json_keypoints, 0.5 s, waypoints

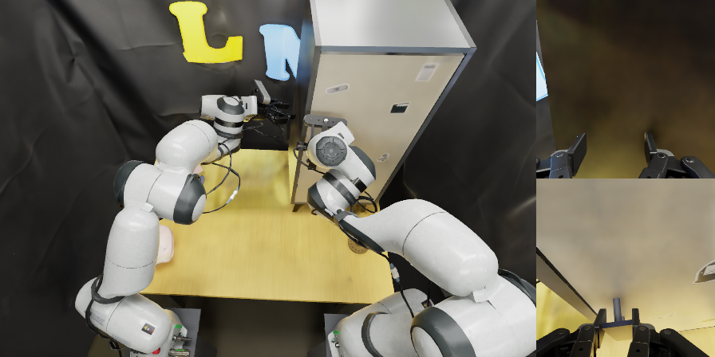R 525 -172 557, 64 -4 -77, -10 -99 -3, 31. L 753 -93 492, 31 -90 -32, -93 -36 12, 64. Camera -132 -26 1382, 54 1 -84, 3 -100 1
{"right": {"points": [448.0, -167.1, 649.0, 527.2, -147.0, 557.5, 522.1, -197.7, 556.2]}, "left": {"points": [716.6, 14.7, 530.5, 714.5, -107.8, 496.7, 792.3, -77.7, 486.8]}}

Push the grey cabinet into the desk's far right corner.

{"right": {"points": [465.2, -191.0, 639.5, 540.5, -191.9, 545.5, 538.0, -211.8, 545.9]}, "left": {"points": [721.0, -17.3, 539.3, 714.9, -140.2, 508.0, 792.3, -112.7, 495.3]}}
